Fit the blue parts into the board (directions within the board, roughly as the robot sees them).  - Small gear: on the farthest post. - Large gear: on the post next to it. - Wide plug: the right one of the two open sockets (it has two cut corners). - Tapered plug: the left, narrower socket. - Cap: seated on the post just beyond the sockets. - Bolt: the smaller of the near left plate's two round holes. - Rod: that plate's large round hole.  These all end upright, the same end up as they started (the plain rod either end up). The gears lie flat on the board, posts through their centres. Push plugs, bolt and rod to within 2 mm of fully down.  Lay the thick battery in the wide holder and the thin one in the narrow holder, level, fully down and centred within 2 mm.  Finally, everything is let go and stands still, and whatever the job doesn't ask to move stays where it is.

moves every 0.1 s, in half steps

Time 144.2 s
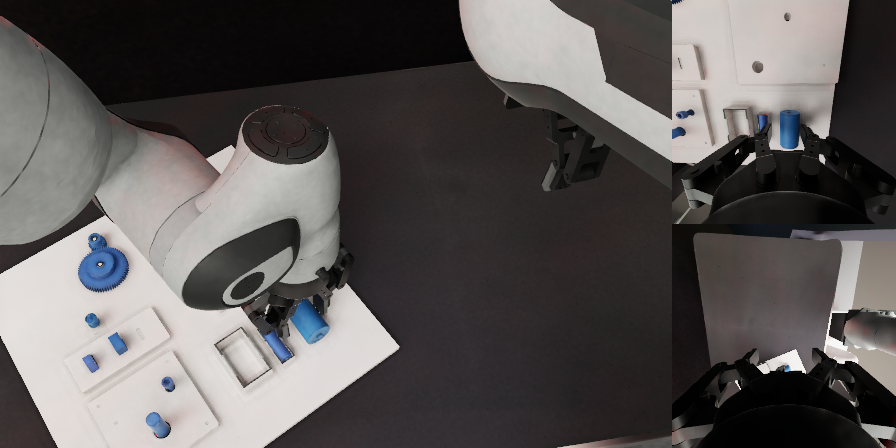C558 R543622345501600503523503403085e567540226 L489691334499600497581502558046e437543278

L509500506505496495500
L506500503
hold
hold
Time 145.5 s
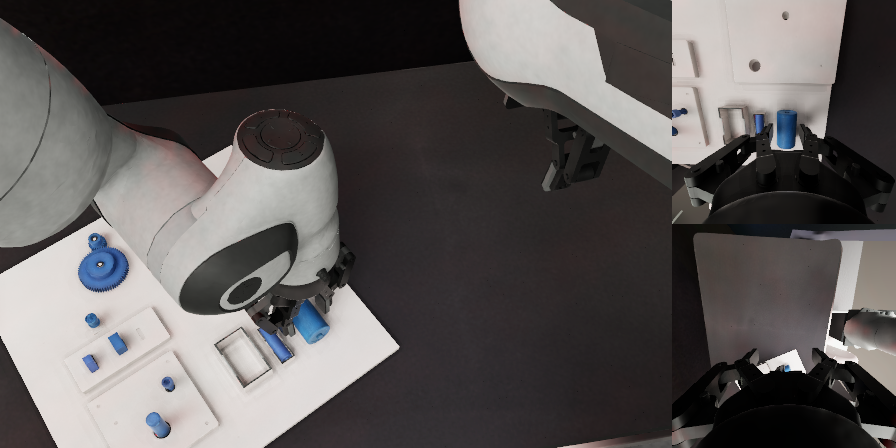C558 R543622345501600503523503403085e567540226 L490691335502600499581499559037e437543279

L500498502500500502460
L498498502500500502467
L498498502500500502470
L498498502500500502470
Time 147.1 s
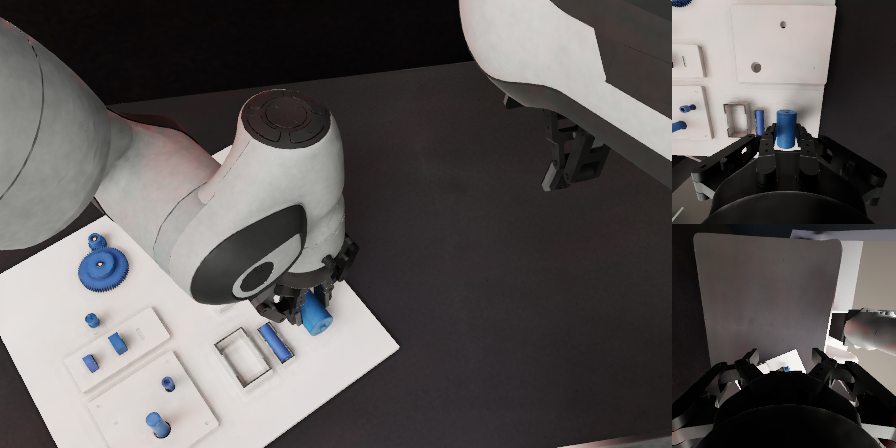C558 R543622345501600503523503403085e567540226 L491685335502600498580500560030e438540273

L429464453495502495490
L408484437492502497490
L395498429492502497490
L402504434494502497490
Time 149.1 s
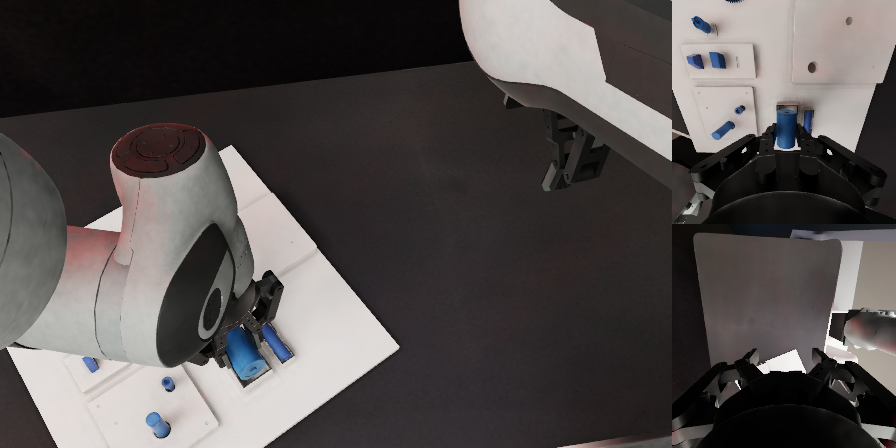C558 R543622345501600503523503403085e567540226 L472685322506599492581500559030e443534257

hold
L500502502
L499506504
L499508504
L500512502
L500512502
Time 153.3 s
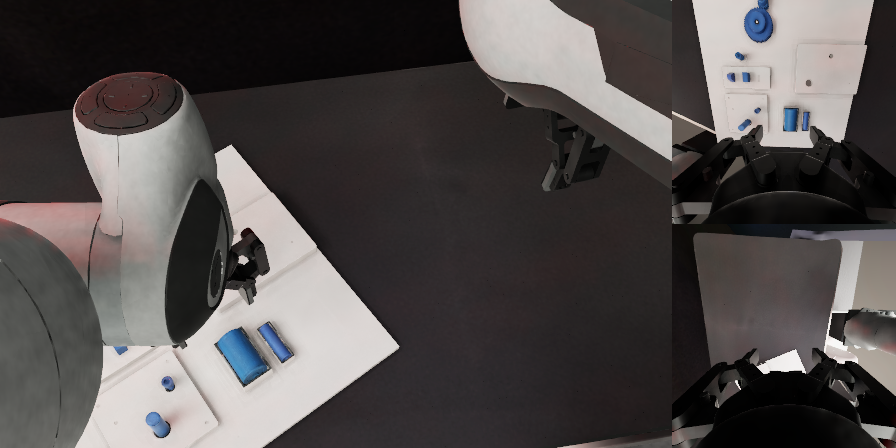C558 R543622345501600503523503403085e567540226 L466666324500600499580501560078e457534230

L456390482504504503511
L469416480
L479438480
L493464483
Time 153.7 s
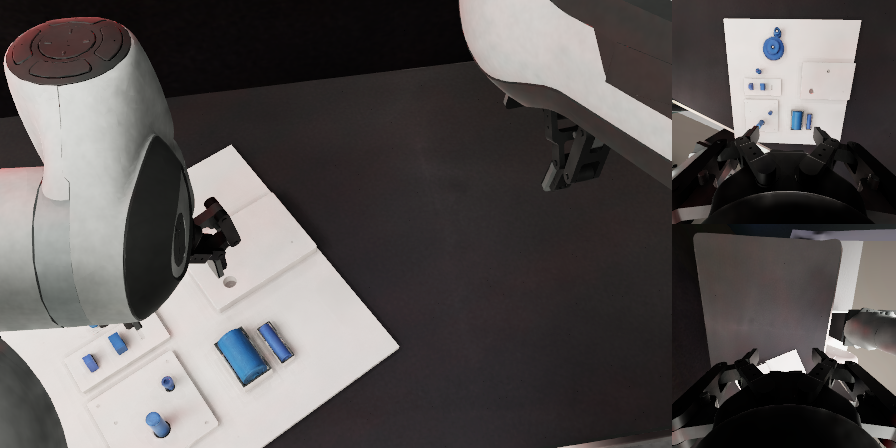C558 R543622345501600503523503403085e567540226 L459654323498600501580501560085e460538216

L501482484499504496500
L507492485497504495500
L509498485497504495500
L509500485497504495500
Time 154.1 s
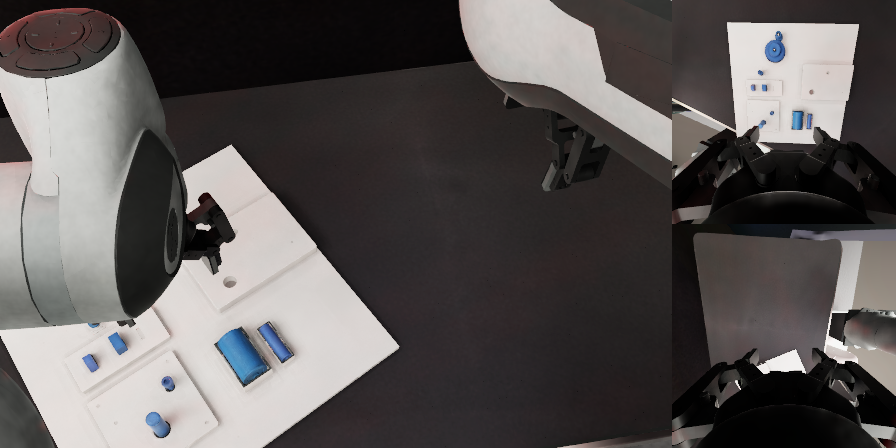C558 R543622345501600503523503403085e567540226 L459652323498600501580501560085e461539214

L508500487497504495500
L508500489
L505500493
L503500494
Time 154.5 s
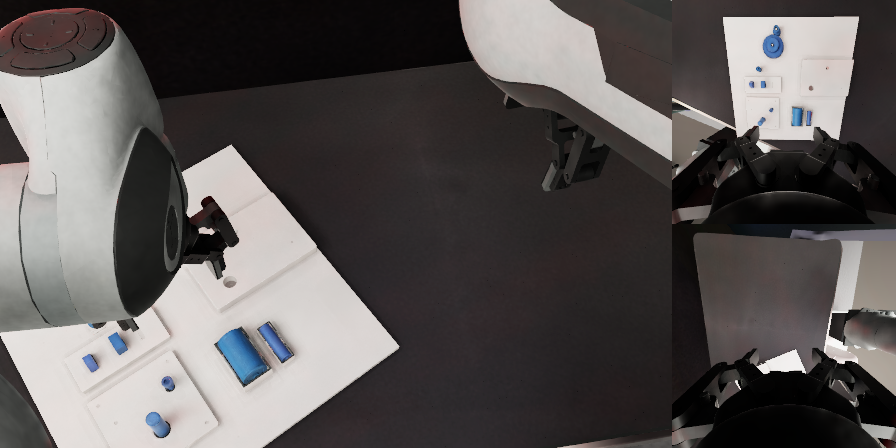C558 R543622345501600503523503403085e567540226 L460652322500600500581500559085e461539213

hold
hold
L498504498
L498504500
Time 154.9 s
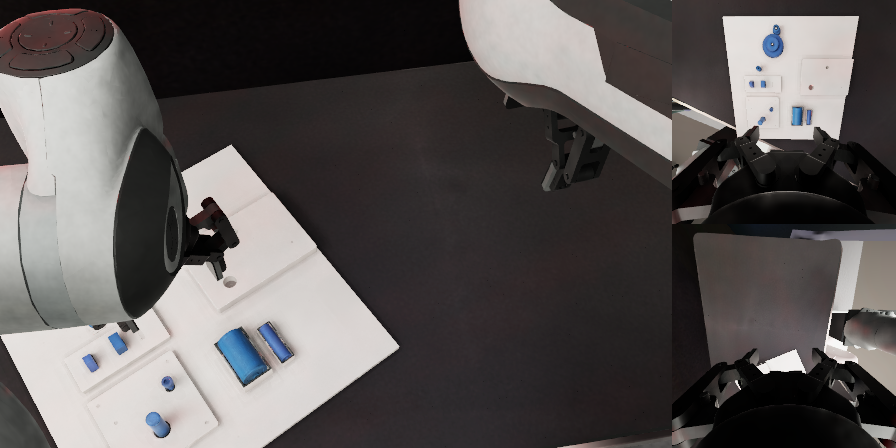C558 R543622345501600503523503403085e567540226 L460652321500600500581500559085e462539212

hold
hold
hold
hold
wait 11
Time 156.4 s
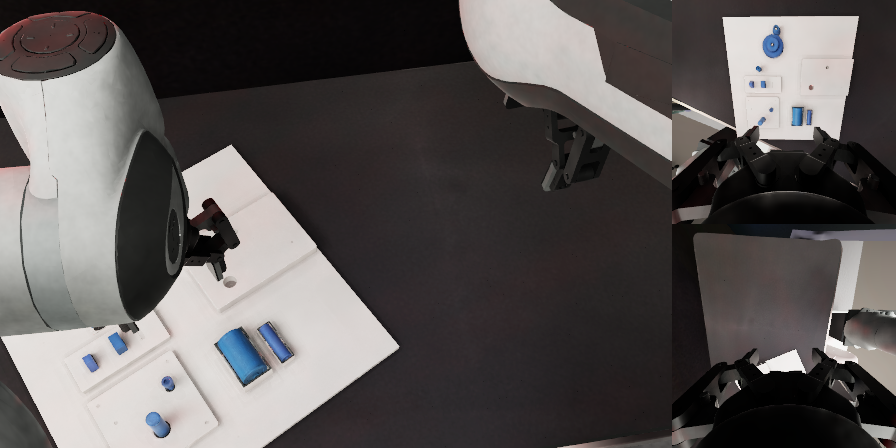C558 R543622345501600503523503403085e567540226 L460652321500600500581500559085e462539212

hold
hold
hold
hold
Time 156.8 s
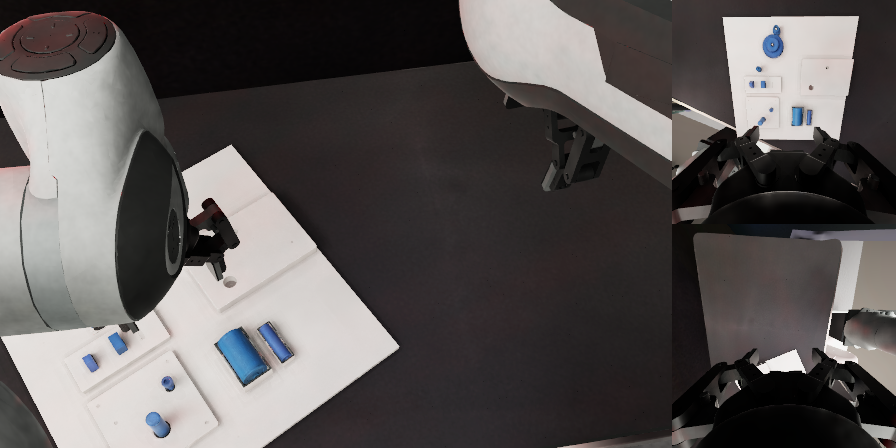C558 R543622345501600503523503403085e567540226 L460652321500600500581500559085e462539212

done
